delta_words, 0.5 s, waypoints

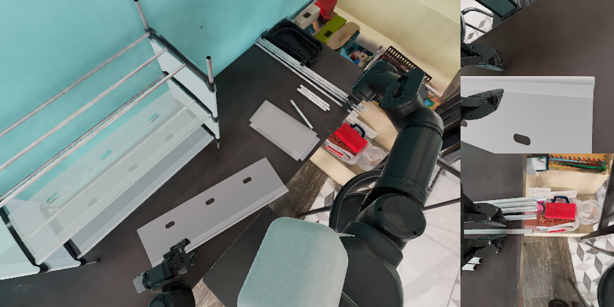R 553 981 594, 6 99 14, -70 14 -70, 17. L -151 981 -35, 17 96 24, -49 -13 86, 35. Camera 996, 0 94 34, 100 0 0

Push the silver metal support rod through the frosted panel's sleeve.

R down 3 near 2 tipaway 0 close 17 L left 2 down 3 near 2 tipaway 0 close 35
